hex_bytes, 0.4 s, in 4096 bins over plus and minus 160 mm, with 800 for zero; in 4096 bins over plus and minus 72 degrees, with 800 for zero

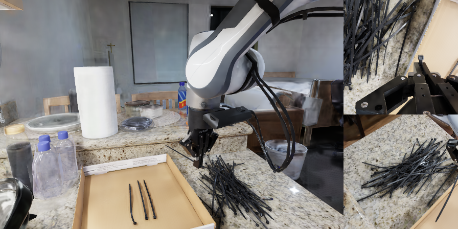R 71 281 530, -5 100 5, -79 -1 -61, 4. Camera 417, 0 25 97, 100 2 0

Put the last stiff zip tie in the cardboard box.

749B9697E813803940FFF
